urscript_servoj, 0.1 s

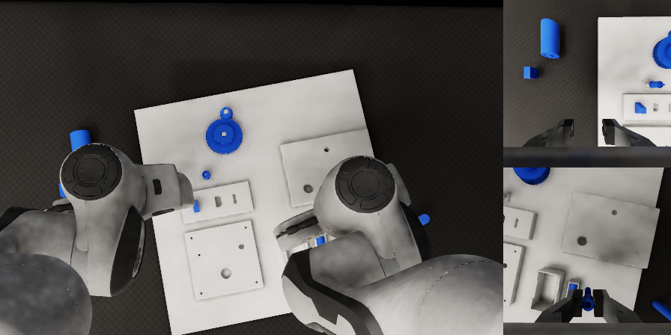R joints 15 16 4 -146 -3 162 44, 423 -95 69, -1 0 -100, 39 -92 0, 11. L joints -5 13 1 -149 1 161 29, 433 220 82, -1 1 -100, 19 -98 -1, 33. Camera 276 35 1121, 21 0 -98, 0 -100 0
servoj([0.2653, 0.2817, 0.0759, -2.5493, -0.0481, 2.8238, 0.7684]) # right
rq_move(218) # right
servoj([-0.0878, 0.2192, 0.0204, -2.5986, 0.0216, 2.8023, 0.4990]) # left
rq_move(149) # left

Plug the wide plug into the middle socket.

servoj([0.4075, 0.2798, 0.1232, -2.5363, -0.1187, 2.8097, 0.8635]) # right
rq_move(255) # right
servoj([0.0623, 0.2852, 0.0325, -2.5294, -0.0366, 2.8096, 0.7206]) # left
rq_move(145) # left
